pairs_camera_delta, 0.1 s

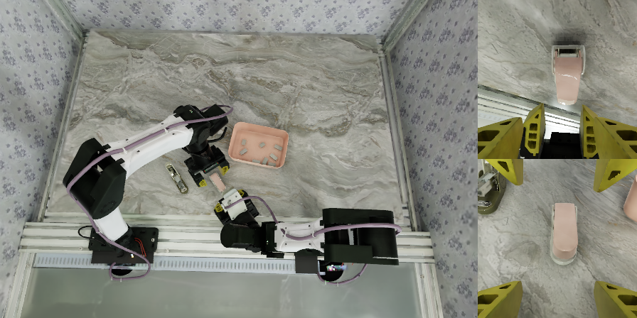R -32 126 884, -46 -49 74, 82 -56 14, 54. L -76 54 860, 23 64 73, 84 -52 19, 52. Camera 909, 0 -31 -95

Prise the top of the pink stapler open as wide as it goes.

R: position x=-3 y=-7 z=-9 rotation rx=+1.0 ry=-2.5 rz=+2.4 grip=+1 | L: position x=+6 y=-1 z=+12 rotation rx=+0.4 ry=+0.6 rz=-0.1
